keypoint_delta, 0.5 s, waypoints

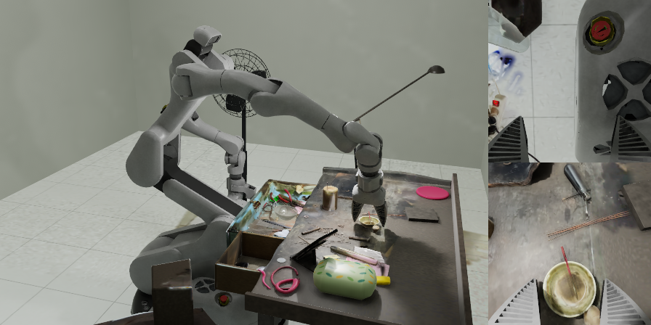R 428 767 1524, 17 91 39, 92 0 -40, 85. L -38 1088 2120, 0 100 0, -30 0 -95, 119. Base. Camera 791, 0 34 94, 100 0 0

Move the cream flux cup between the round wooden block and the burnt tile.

R501498501512501492486501504 L499500500501500496504499504 B499500500
